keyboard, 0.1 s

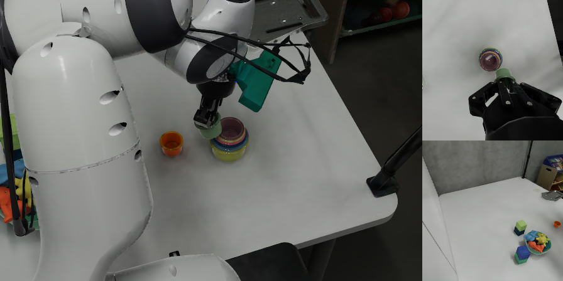R -6 1034 781, -13 99 -3, -36 -7 -93, 14. Camera 1152, 0 81 58, 100 0 0

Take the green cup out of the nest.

> a8 r1 s4 k2 e1 l4 z22
